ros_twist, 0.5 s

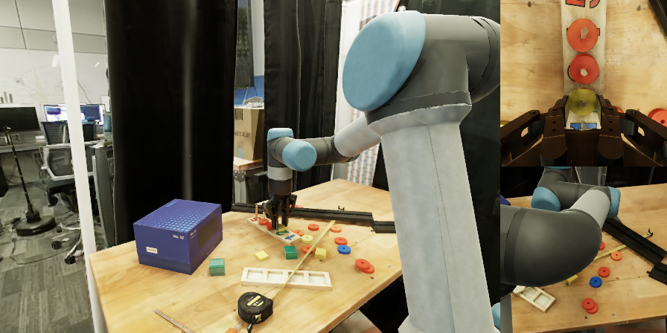R 580 -147 46, 0 0 -100, -9 -100 0, 33. Camera 52 474 444, 71 -66 -25, -69 -73 -3

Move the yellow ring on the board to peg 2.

twist: {linear: {x: -0.001, y: 0.001, z: -0.015}, angular: {x: 0.00, y: -0.01, z: 0.00}}
gripper: {position: 0.017}
